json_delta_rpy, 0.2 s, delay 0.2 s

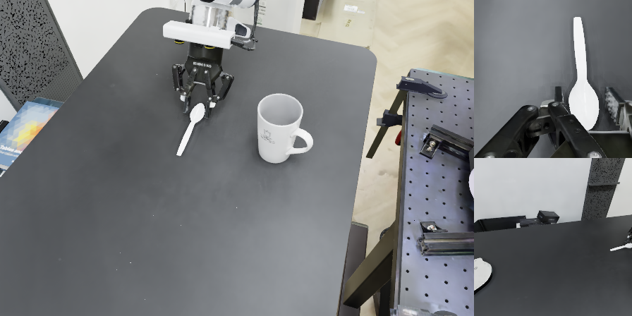R 614 -81 21, -1 63 -78, 100 0 -1, 47. Camera 370 436 620, 16 -56 -81, -96 -28 0

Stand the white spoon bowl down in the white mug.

{"arm": {"position": {"x": 0.2, "y": 5.4, "z": 14.4}, "rotation": {"roll": -4.3, "pitch": 0.0, "yaw": 0.1}, "grip": 0.40}}
